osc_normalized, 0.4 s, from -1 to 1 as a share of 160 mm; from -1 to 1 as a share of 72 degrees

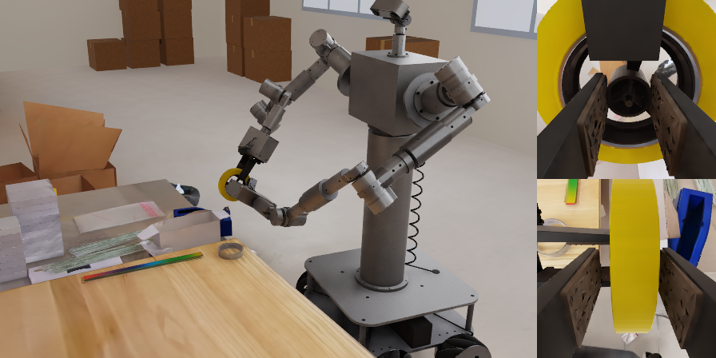R 438 -147 250, 57 7 -82, 10 -99 -1, 34. L 457 -133 217, 11 -99 -1, -82 -8 -57, 25. Camera 980 1615 908, -32 -88 -34, -94 34 0

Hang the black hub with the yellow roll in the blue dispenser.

[-0.002, 0.001, 0.001, 0.003, 0.001, -0.002, 0.39, 0.000, 0.000, 0.000, 0.000, 0.000, 0.000, 0.64]
